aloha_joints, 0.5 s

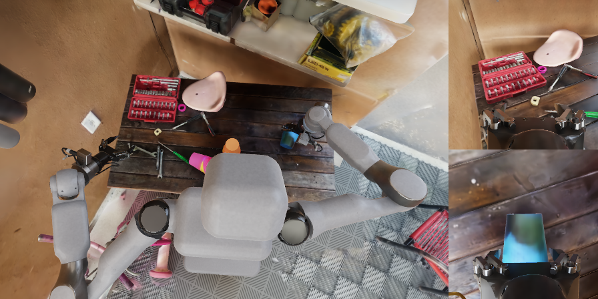R joints -128 -19 85 110 -18 32 -58, 435 -299 38, 17 9 -98, 29 95 14, 88. L joints 137 -49 -111 -123 -55 32 48, 300 439 172, 74 -31 -60, -40 -92 -2, 88. Camera -26 0 1171, 30 2 -95, 7 -100 0
[2.388, -0.861, -1.933, -2.155, -0.953, 0.558, 0.838, 1.00, -2.240, -0.330, 1.490, 1.912, -0.312, 0.550, -1.007, 1.00]

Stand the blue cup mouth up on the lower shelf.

[2.388, -0.861, -1.933, -2.155, -0.953, 0.558, 0.838, 1.00, -2.231, -0.326, 1.494, 1.914, -0.301, 0.558, -1.014, 0.77]
